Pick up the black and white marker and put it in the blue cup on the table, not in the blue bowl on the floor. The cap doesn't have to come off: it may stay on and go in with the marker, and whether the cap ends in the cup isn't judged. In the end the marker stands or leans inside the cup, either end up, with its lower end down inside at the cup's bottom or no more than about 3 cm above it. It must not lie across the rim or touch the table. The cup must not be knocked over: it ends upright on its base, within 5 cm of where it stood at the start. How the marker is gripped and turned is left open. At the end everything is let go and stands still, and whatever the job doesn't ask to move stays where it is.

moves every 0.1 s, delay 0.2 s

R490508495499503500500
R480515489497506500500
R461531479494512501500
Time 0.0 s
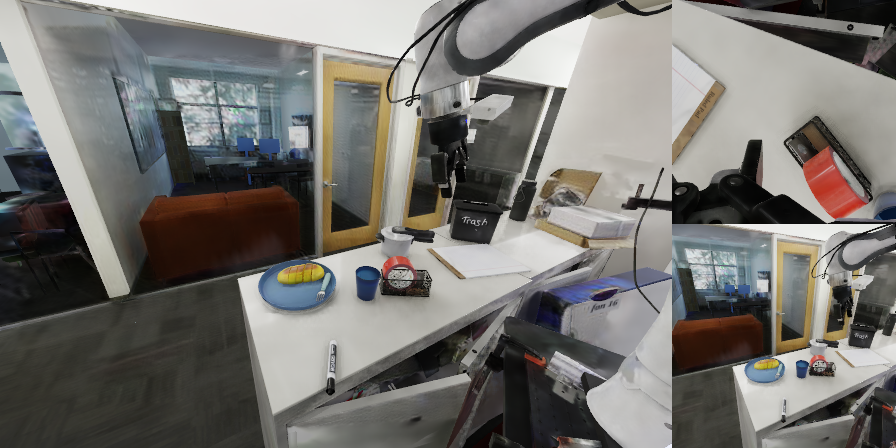C523 R571544388532595500436522427084e638461312

R444542472492516501500
R434550470491519501500
R429554471490521501500
R428555472490523501500
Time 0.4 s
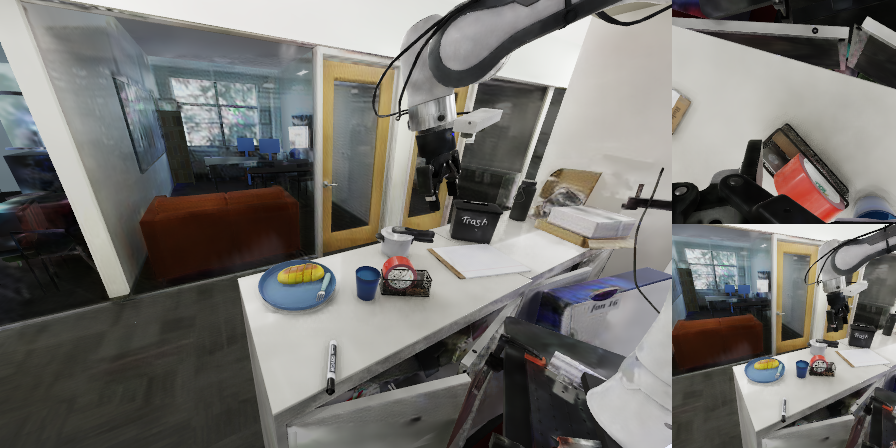C523 R559554380531595489427516434084e632462317

R429555473489523501500
R430555473489524501500
R430555473489524501500
R431557474489525501500
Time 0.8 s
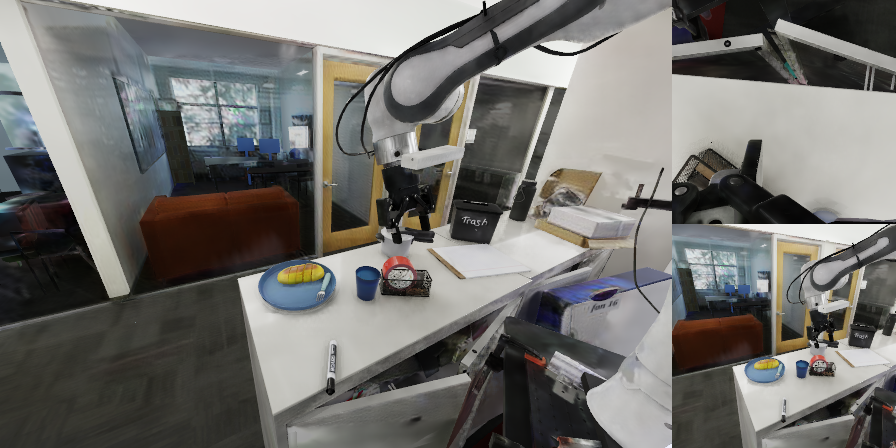C523 R540572369525593473414509450084e618465326

R431558474489525501500
R433560474488526501500
R434561474488526500500
R440557478489524500500
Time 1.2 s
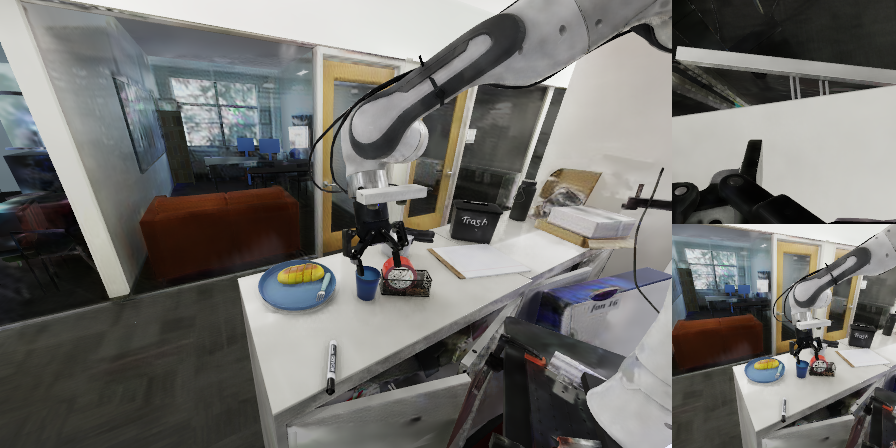C523 R522589360515589457404503472084e604472335

R446553481490522500500
R455541486491518501500
R463532490493515501500
R474517495496511500500
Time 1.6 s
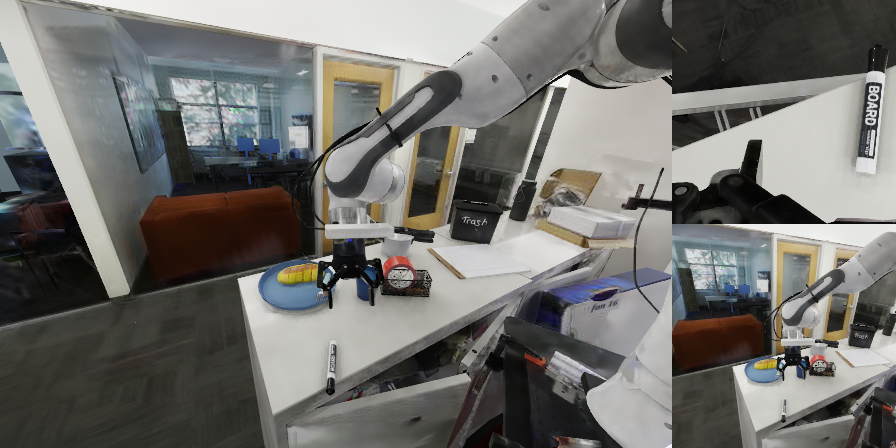C523 R509607353504584446400501493084e593480341

R482507498498507500500
R486499500499505500500
R488497500499504501500
R490497500499503501500
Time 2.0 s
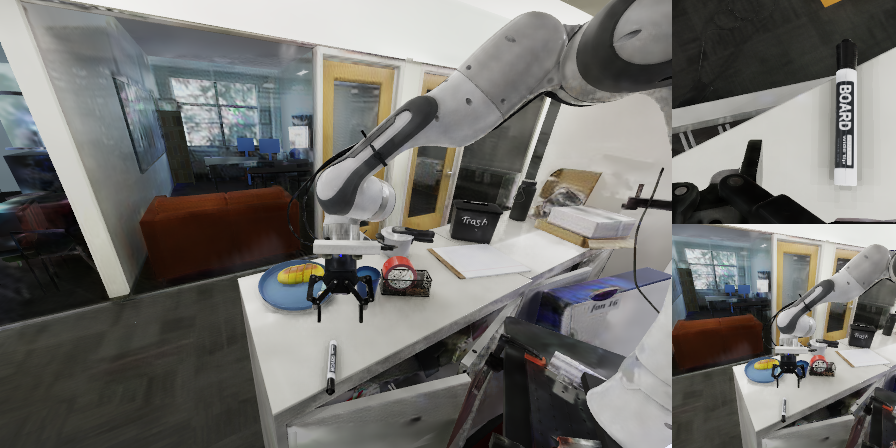C523 R505612352501582443400501499084e589484344

R492498500
R493499500
R495500500
R497501500
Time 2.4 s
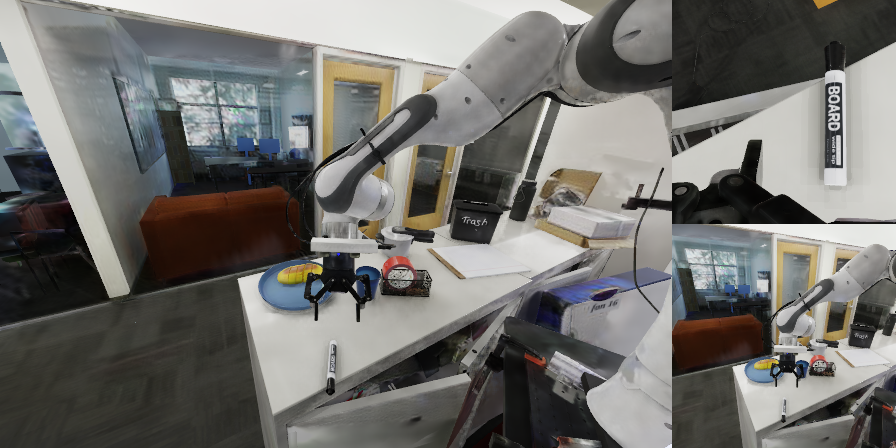C523 R503611352499582443400500502084e589484344

hold
hold
hold
hold
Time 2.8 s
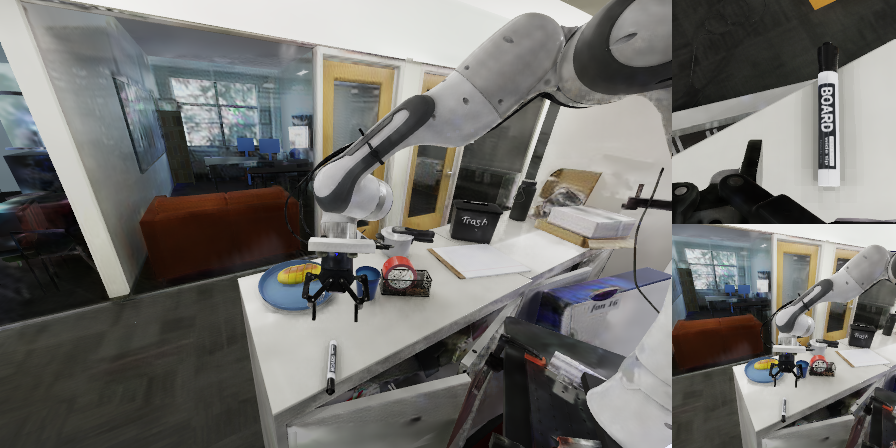C523 R502611351499582442400500502084e588485344

hold
R500515498
R498531496500501500500
R499541495500501500483
R500545495500501500483
R500538497500499500473
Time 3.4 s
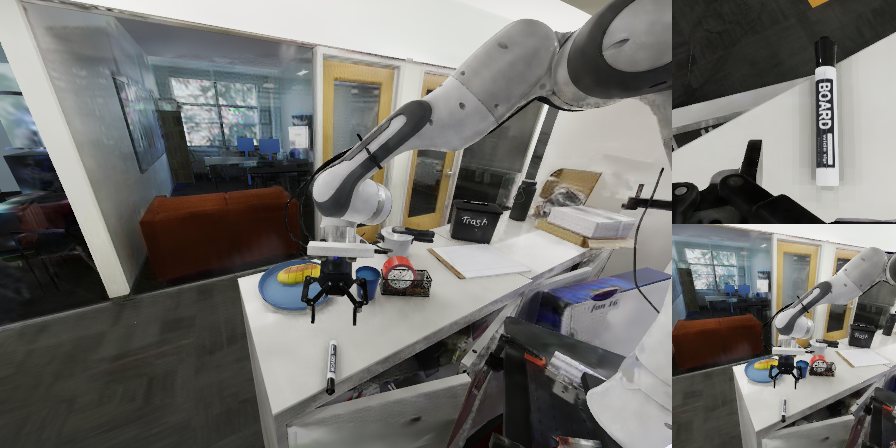C523 R501617351498582443400500504082e586487345

R500529498500498501482
R498518499500498501477
R498511500500498502486
R498505500500498502487
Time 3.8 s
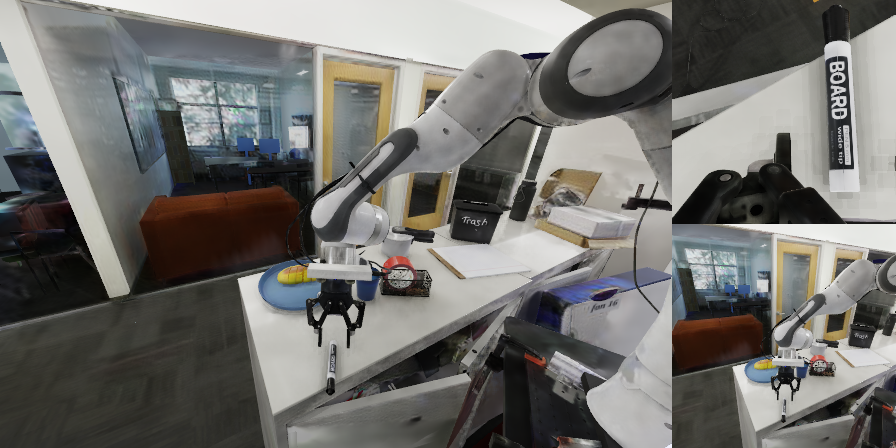C523 R502627350498582442400502505055e583492347

R498502500
hold
hold
hold
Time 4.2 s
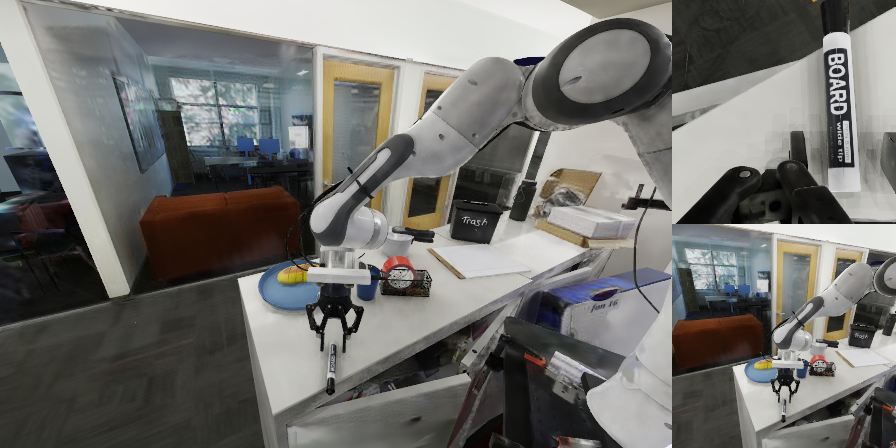C523 R501628350498582442400501506042e582493348

hold
R501501499500498501460
R501501500501499500460
R501500500501499500461
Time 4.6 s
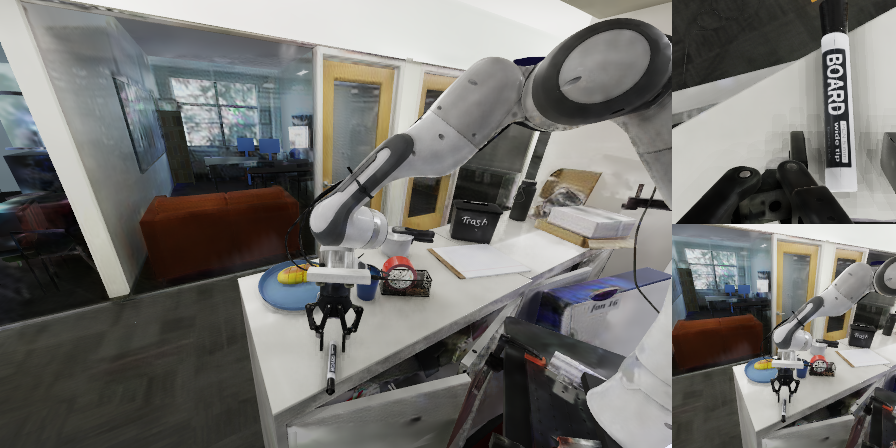C523 R501628350498581442400500504040e582493348

R501500501501500500470
R501500501501500500479
R502500502500500500485
R502500502500500500485
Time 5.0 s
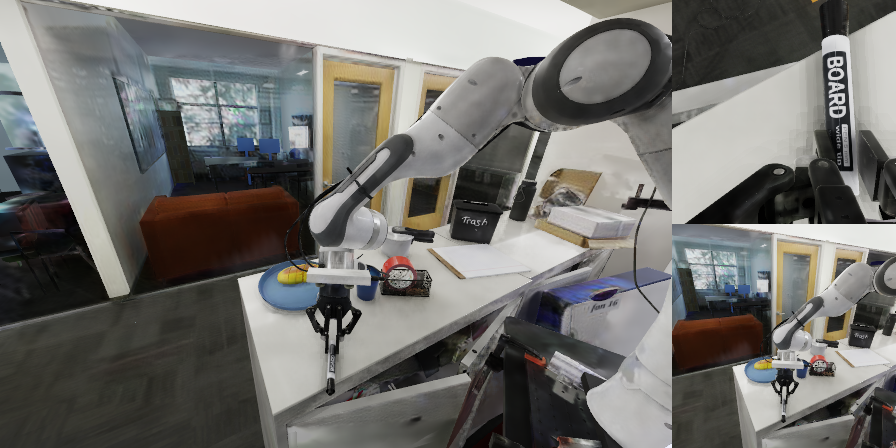C523 R501629350498582442400500504015e581493348

R502500502500500500485
R502500501
hold
hold
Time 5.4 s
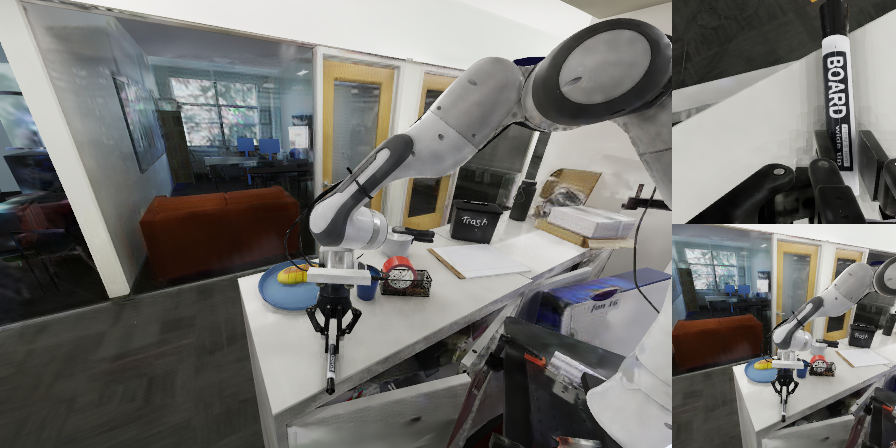C523 R501629350498582442400500504015e582493347

hold
R502491502501500499490
R503482503
R506472508506503497490
R509462511511506494490
R516455517517509490490
R522451523521511488490
R527450530523512488490
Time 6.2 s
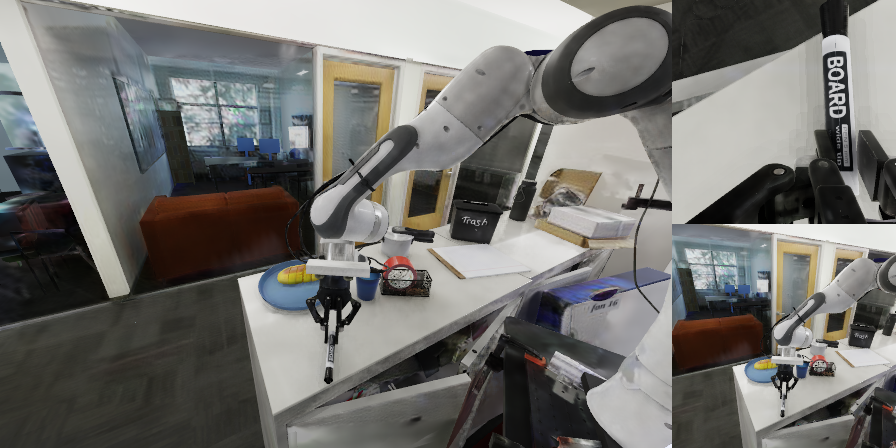C523 R501622355498586449400502508015e584489344

R532451536524512488490
R536454543524513488490
R538457547524513488490
R539460550523514489490
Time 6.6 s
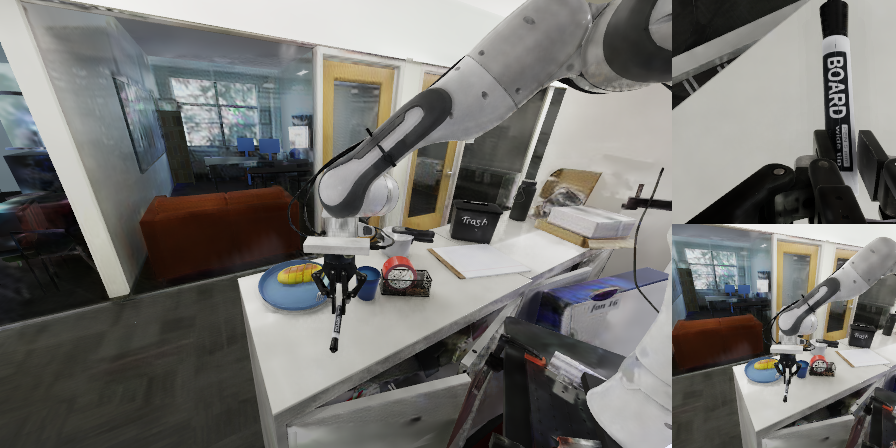C523 R505610365502594467402509519015e590480337

R539461551523513489490
R539463551523513488490
R539463551523513488490
R539464549522514488490
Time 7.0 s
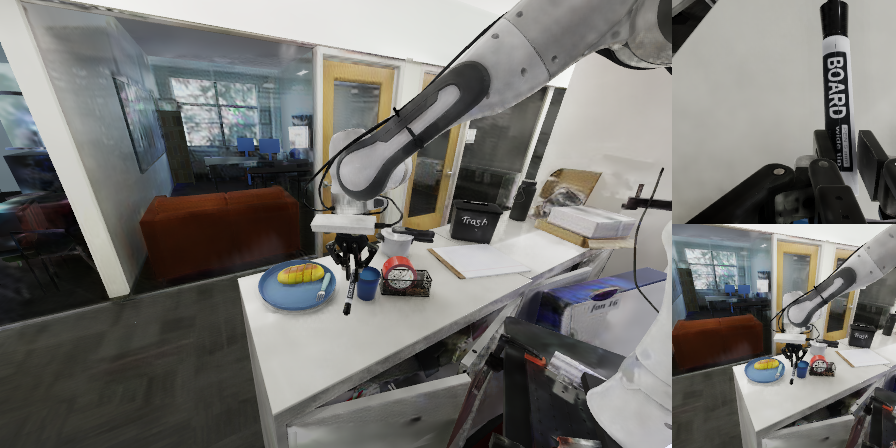C523 R514598382509599490407512534015e597474333

R538464548522514488490
R528473531516510490490
R517482516509506493490
R509489504505504496490
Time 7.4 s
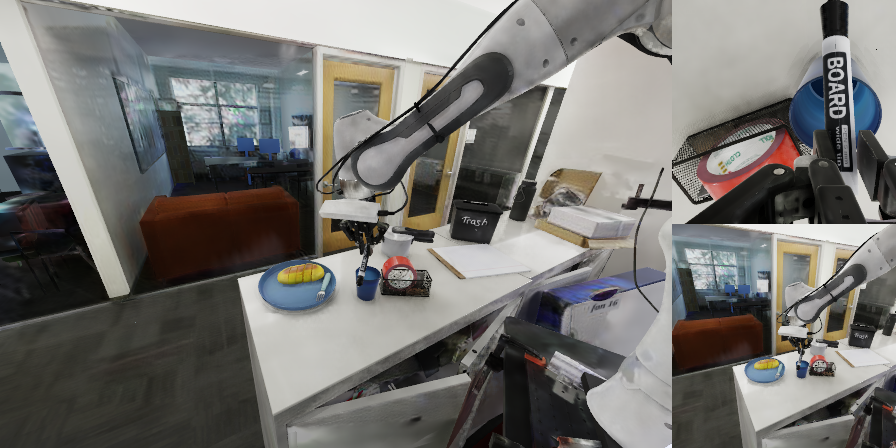C523 R524589399519598510413512548015e601472332

R506493501503502496490
R506493501503502496490
R506493501503501496490
R504494501502501498490
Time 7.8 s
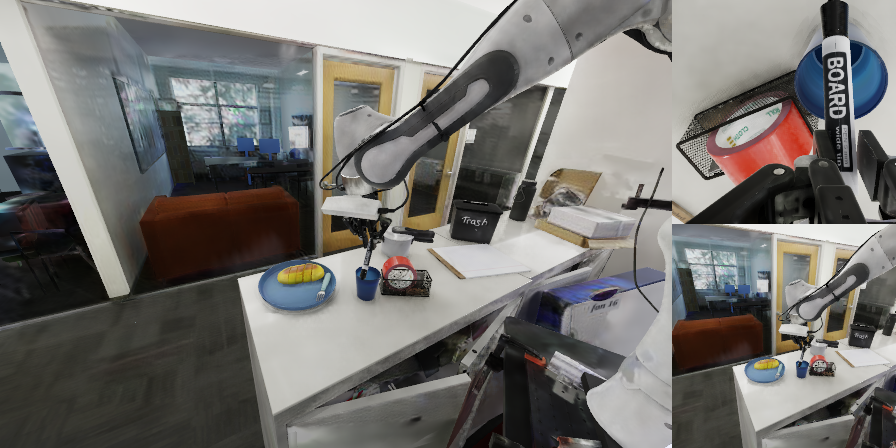C523 R526587401522597514415512551015e602471331

R502496500
R501497499
hold
hold
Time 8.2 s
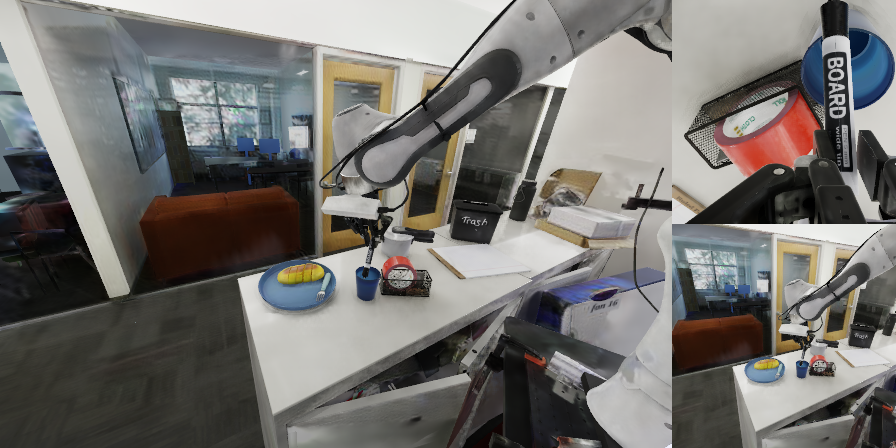C523 R527586401524596515416512553015e602471331

hold
hold
hold
hold
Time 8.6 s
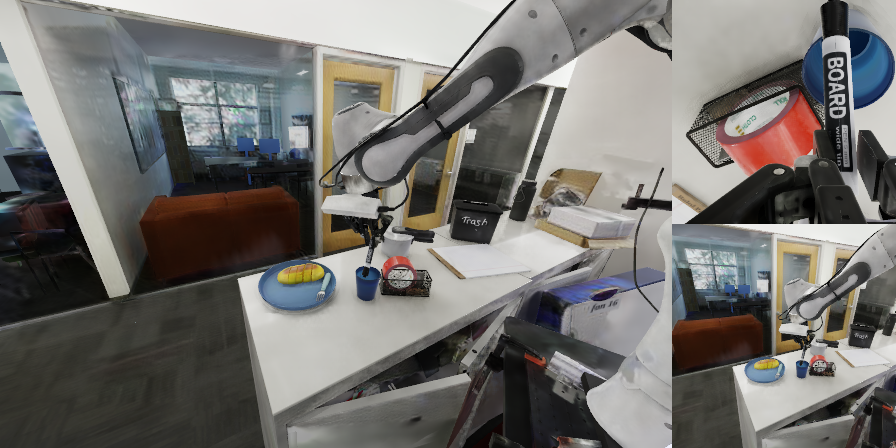C523 R527585401524596515416512552015e602471331

hold
hold
hold
hold
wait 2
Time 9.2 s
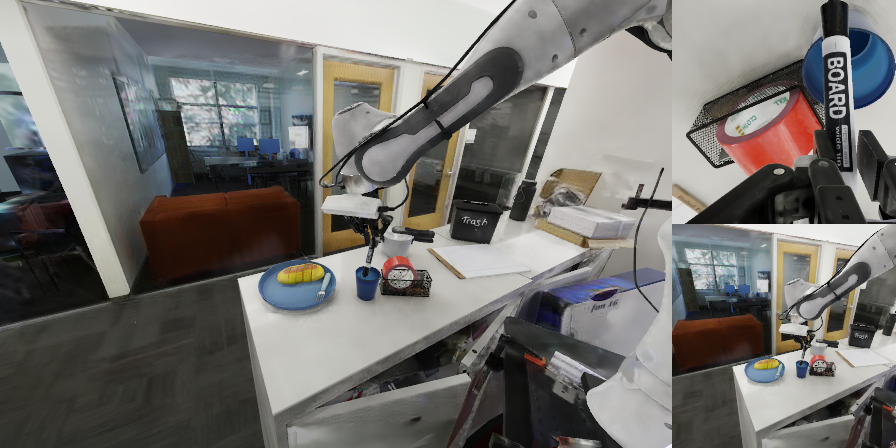C523 R527585401524596515416512553015e602471331

R503496505504502498490
R505492509507504496490
R508486514513507494490
R508482517517509492490
R506484515520511491490
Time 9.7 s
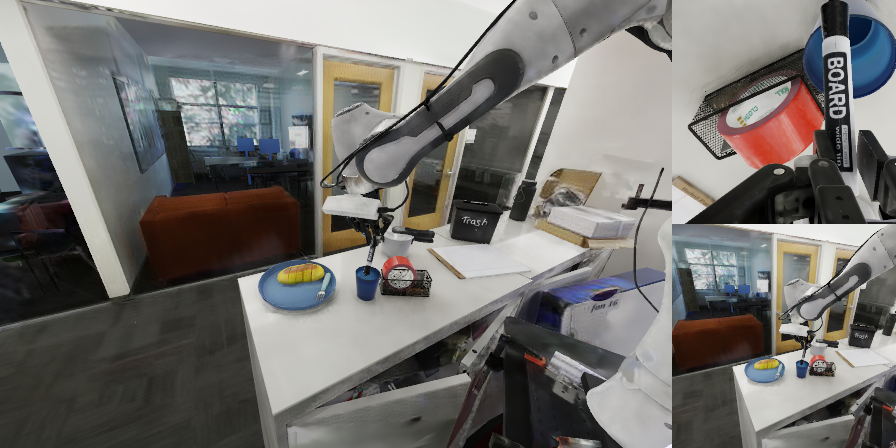C523 R529584403526595519417512555015e602471331

R504489513521511491490
R500504507521512490490
R497518502521512490490
R493534500517509491490
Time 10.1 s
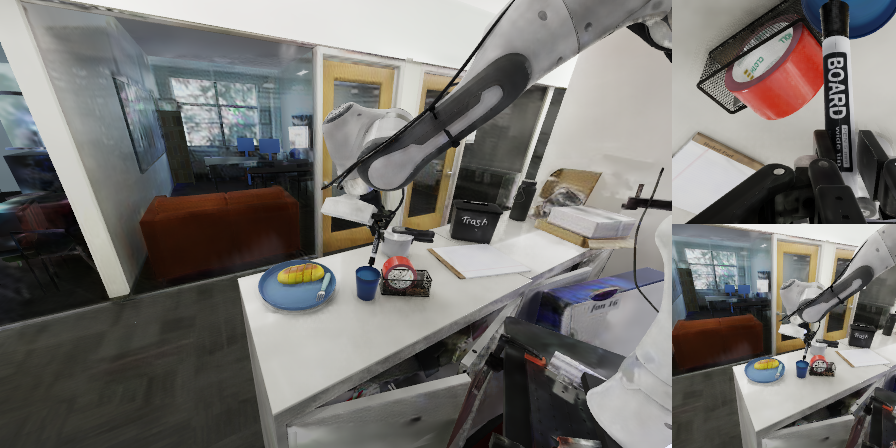C523 R532580407538586535425506566015e600472329

R490545499513506493490
R491538502508504495490
R491537505505502497490
R490536506503501499490
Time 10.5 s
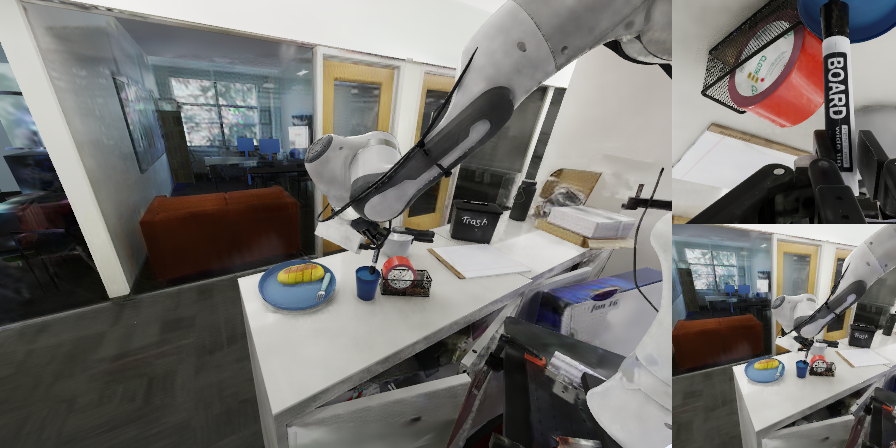C523 R532590404547577543431502573015e592476328

R489535506
R489535506
R489528506
R490523506
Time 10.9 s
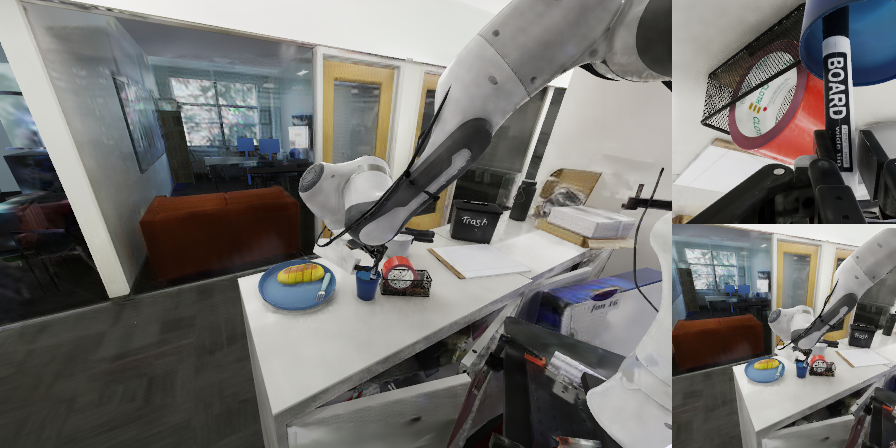C523 R532600404550575543433502574015e587480329

R490514506
R490509506
R490506506
R491505506
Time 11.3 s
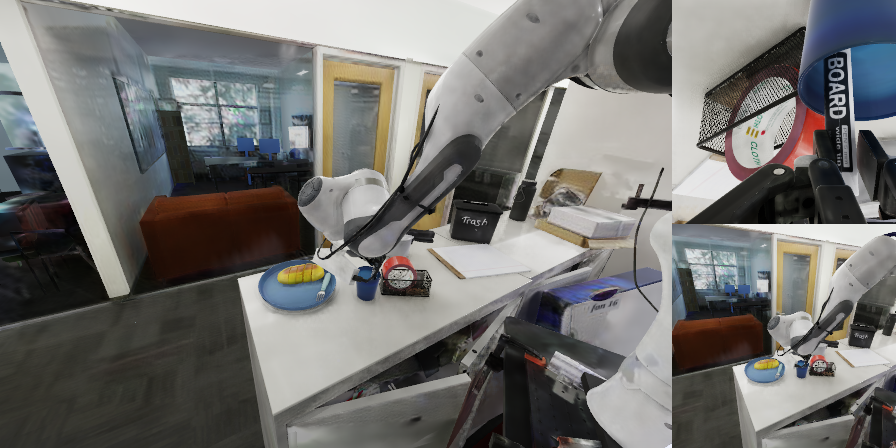C523 R532604404550575543433502574015e584483330

R491506505501499502531
R492506505501499501531
R493505504501499501531
R495504502501499500522
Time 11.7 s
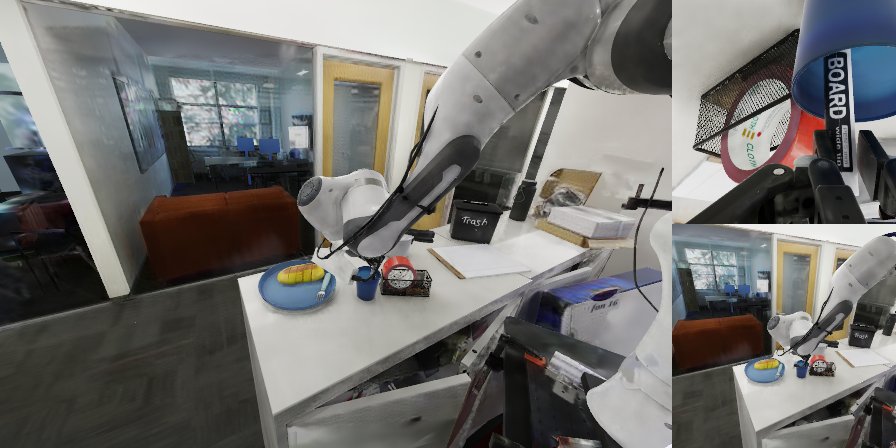C523 R531604405549576544433501574024e583483330

R497503501500499500514
R498501500500500500506
hold
hold
